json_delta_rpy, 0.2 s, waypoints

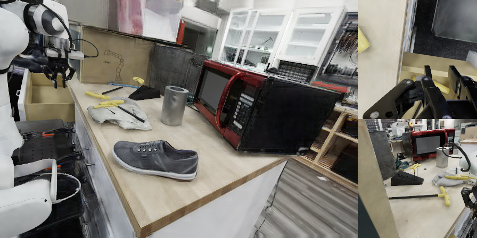R 203 318 42, 0 0 -100, -99 -14 0, 30. Camera 127 -662 311, 61 70 -37, 78 -59 19

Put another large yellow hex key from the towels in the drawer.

{"arm": {"position": {"x": 20.5, "y": -31.6, "z": 22.2}, "rotation": {"roll": 0.0, "pitch": 0.0, "yaw": -14.0}, "grip": 0.40}}
